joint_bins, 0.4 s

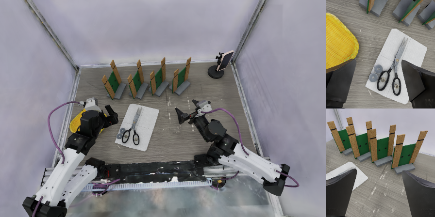R joints 49 21 23 4 27 -2, 217 -170 264, 92 38 8, 38 -92 0, 87. L joints -24 42 38 -29 -16 -26, 248 231 177, 84 -7 -53, 6 -97 23, 87. Camera -154 -35 977, 46 -3 -89, -11 -99 -2

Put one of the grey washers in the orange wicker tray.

136 138 125 130 124 131 255 112 161 140 103 131 119 255
